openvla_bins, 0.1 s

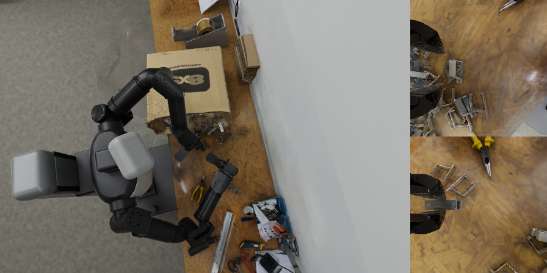R 117 217 1282, 0 24 97, 55 -81 20, 18. L -34 49 1305, 13 12 98, -71 -69 17, 55. Camera 1377, 0 -24 -97

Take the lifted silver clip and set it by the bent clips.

129 130 137 128 128 128 0 129 129 135 128 129 128 153
